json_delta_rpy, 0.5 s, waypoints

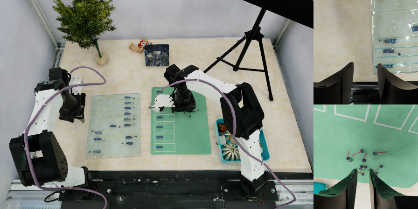R 336 -96 38, -2 4 -100, 97 24 -1, 18. L 258 351 112, 24 -1 -97, -1 -100 1, 40. Camera -155 16 959, 49 2 -87, 0 -100 -2

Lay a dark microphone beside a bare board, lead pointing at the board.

{"right": {"position": {"x": 1.3, "y": 0.5, "z": -16.9}, "rotation": {"roll": 0.1, "pitch": 0.4, "yaw": -0.3}}, "left": {"position": {"x": -0.1, "y": 0.0, "z": 0.0}, "grip": 0.45}}
